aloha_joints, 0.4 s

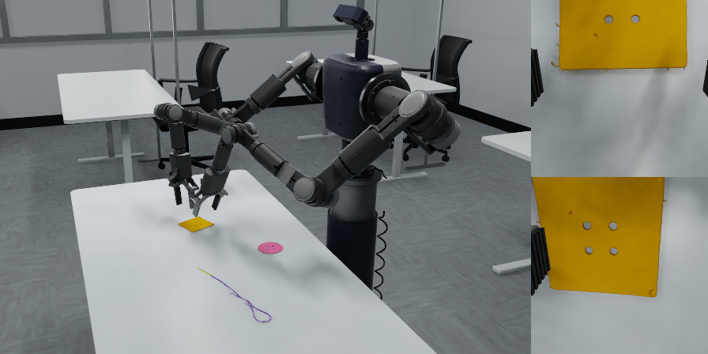R joints -39 87 71 -65 26 113 -2, 565 -182 68, -5 12 -99, 39 -91 -13, 75. L joints -130 -110 152 -74 -26 83 -2, 516 -113 68, 17 -39 -91, -92 -39 0, 75. Camera 943 1677 864, -32 -88 -34, -94 34 0
[-2.267, -1.922, 2.649, -1.286, -0.459, 1.454, -0.039, 1.00, -0.686, 1.518, 1.233, -1.141, 0.462, 1.974, -0.041, 1.00]

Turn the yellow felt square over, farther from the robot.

[-2.267, -1.916, 2.650, -1.279, -0.460, 1.446, -0.048, 1.00, -0.686, 1.522, 1.234, -1.131, 0.462, 1.973, -0.042, 1.00]
